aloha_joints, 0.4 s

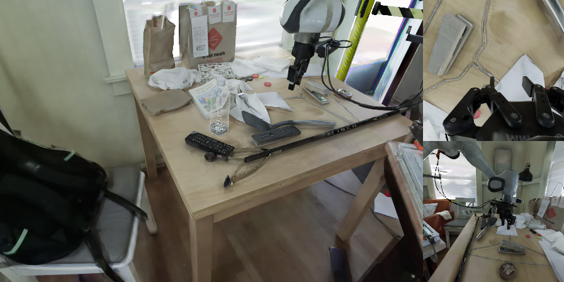R joints -30 44 -26 -102 30 138 -48, 384 -518 81, 0 3 -100, 40 92 3, 57. Camera 476 466 557, 18 -75 -63, -97 -25 2
[-0.515, 0.772, -0.456, -1.777, 0.525, 2.412, -0.842, 0.64]

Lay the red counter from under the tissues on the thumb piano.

[-0.469, 0.748, -0.381, -1.803, 0.427, 2.469, -1.059, 0.64]
